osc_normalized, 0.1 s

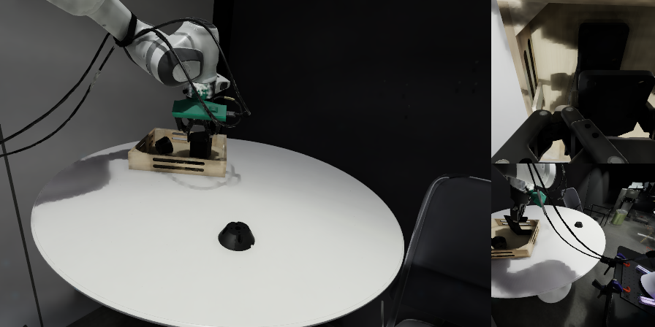R 800 134 84, 32 23 -92, -58 81 0, 56. Camera 194 -374 319, 82 44 -36, 51 -85 12

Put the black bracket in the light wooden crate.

[-0.003, 0.000, -0.011, 0.000, 0.000, 0.000, 0.62]
